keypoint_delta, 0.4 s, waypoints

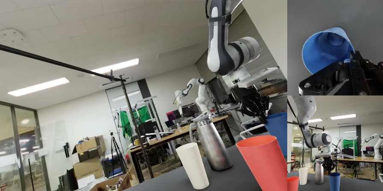R 454 124 559, 12 99 0, -99 12 4, 3. Camera 272, 7 -21 97, 95 32 0

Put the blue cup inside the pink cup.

R414359435496501498505500498
